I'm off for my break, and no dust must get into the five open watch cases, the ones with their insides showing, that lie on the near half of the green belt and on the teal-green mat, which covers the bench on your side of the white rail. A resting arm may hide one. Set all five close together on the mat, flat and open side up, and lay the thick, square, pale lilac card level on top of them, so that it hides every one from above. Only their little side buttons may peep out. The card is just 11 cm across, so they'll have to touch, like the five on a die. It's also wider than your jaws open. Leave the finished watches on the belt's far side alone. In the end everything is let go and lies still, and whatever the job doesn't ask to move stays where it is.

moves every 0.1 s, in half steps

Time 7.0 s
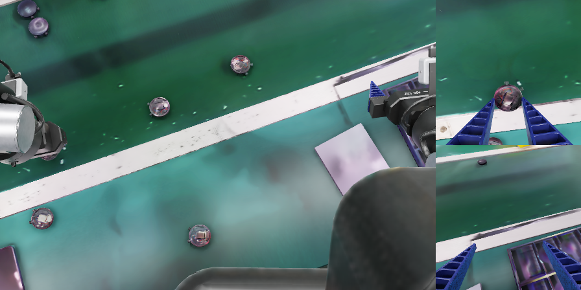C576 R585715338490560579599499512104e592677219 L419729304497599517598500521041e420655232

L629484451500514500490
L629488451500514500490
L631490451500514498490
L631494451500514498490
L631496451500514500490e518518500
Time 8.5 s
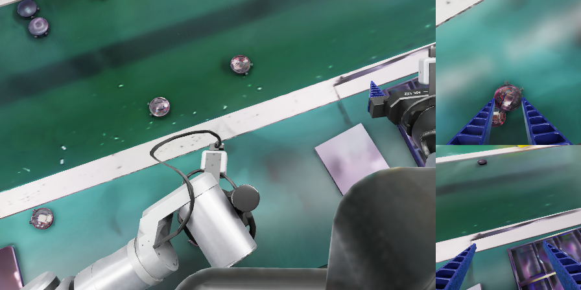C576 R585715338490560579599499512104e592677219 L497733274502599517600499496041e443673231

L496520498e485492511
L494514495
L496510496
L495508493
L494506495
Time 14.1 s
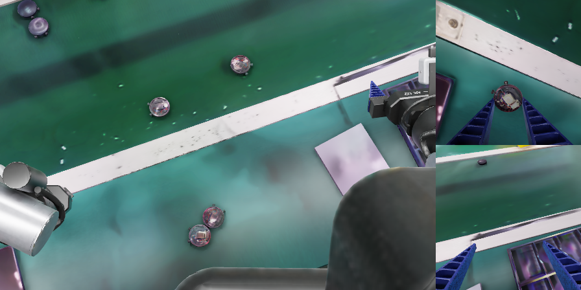C576 R585715338490560579599499512104e592677219 L424730273487598511570501572042e411639210

L643482519
L641484519
L641490519
L641494521
L641500519
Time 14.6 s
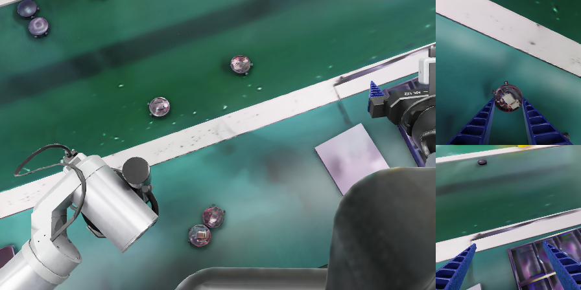C576 R585715338490560579599499512104e592677219 L459728277487598512570500572042e422657224

L641504519
L625510515e573552579
L609516512e566534572
L569520510
L546522506
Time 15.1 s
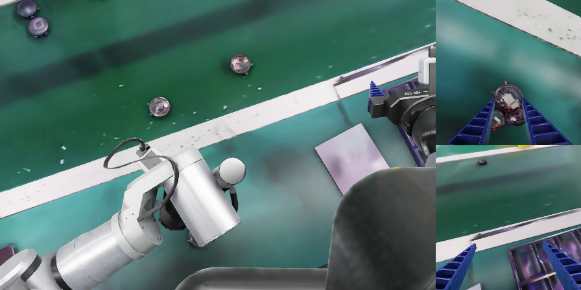C576 R585715338490560579599499512104e592677219 L485731280488599512571500571042e438669239

L516524501
L508524499e492492519
L502520498e484486523
L500514500
L504510496
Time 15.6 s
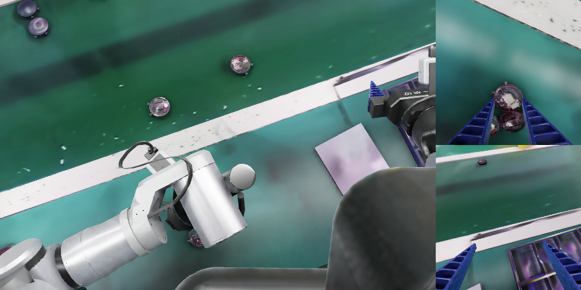C576 R585715338490560579599499512104e592677219 L488735280488599512571500571042e438669242

L504508496
L504504498e495494516
Le493492515
hold
hold
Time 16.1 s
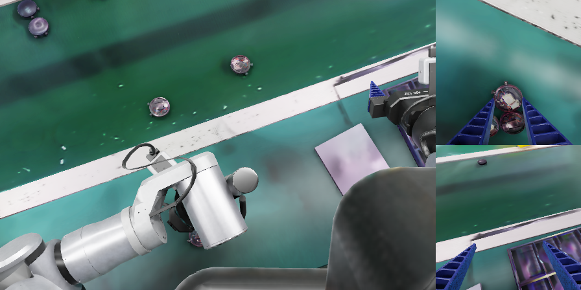C576 R585715338490560579599499512104e592677219 L488736279488599512571500571042e438668244

hold
L500500500500498500514
L500502500500498500511
L500482500500500500507
L500464500e487482531
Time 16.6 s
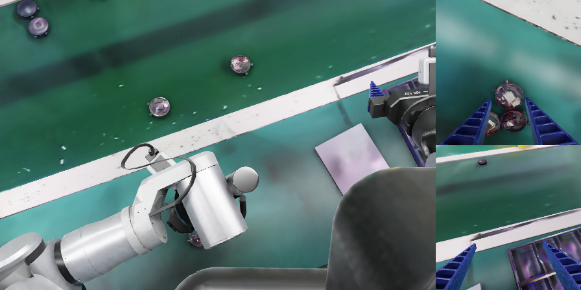C576 R585715338490560579599499512104e592677219 L488734279488599512570500571052e438667245

L506462521502508498500e486472549
L510470541504520498500
L526476587509540495511
L533480623513556493511
L533482644518560496506e503450581
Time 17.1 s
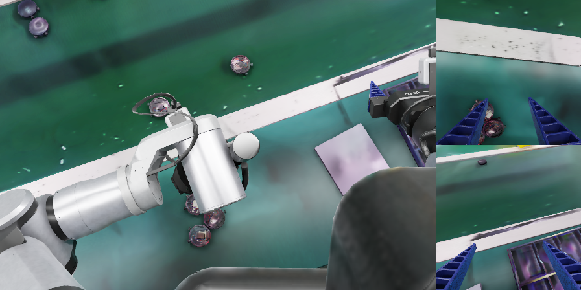C576 R585715338490560579599499512104e592677219 L495728298498598521590492543061e437660259

L534488640518560498500e510454571
L534494638520560502500
L534498638522558502500
L538504636524558504500
L534508638526556506500
